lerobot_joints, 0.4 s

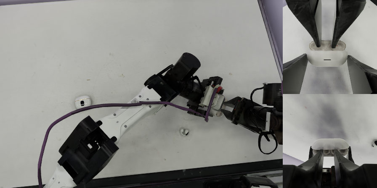R joints -12 69 41 -47 -9 111, 254 -297 86, 29 9 -95, -83 52 -20, 16. L joints -53 148 119 -6 59 42, 271 -268 76, -43 -85 -30, -85 49 -18, 68. Camera 135 -11 771, 27 -3 -96, -11 -99 0
{"right_j1.pos": -11.5, "right_j2.pos": 69.2, "right_j3.pos": 40.8, "right_j4.pos": -47.2, "right_j5.pos": -8.6, "right_j6.pos": 110.8, "right_grip.pos": 19, "left_j1.pos": -52.9, "left_j2.pos": 148.2, "left_j3.pos": 119.3, "left_j4.pos": -6.2, "left_j5.pos": 59.3, "left_j6.pos": 41.8, "left_grip.pos": 79}

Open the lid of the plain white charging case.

{"right_j1.pos": -14.7, "right_j2.pos": 69.2, "right_j3.pos": 39.4, "right_j4.pos": -46.3, "right_j5.pos": -9.4, "right_j6.pos": 106.3, "right_grip.pos": 19, "left_j1.pos": -52.9, "left_j2.pos": 148.2, "left_j3.pos": 120.0, "left_j4.pos": -6.5, "left_j5.pos": 60.2, "left_j6.pos": 42.6, "left_grip.pos": 32}
